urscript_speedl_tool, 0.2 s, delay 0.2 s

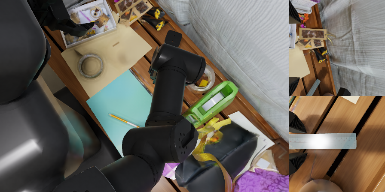R 68 1104 277, 3 100 6, 95 -1 -30, 38. L -164 881 439, 72 59 36, 42 3 -90, 94. Camera 1119, 0 98 19, 100 0 0

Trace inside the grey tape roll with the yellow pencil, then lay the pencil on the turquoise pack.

speedl(in_tool([0.000, -0.002, -0.068, 0.00, 0.00, 0.02]), a=5) # right
rq_move(151) # right
speedl(in_tool([0.000, 0.000, 0.000, 0.00, 0.00, 0.00]), a=5) # left
rq_move(0) # left
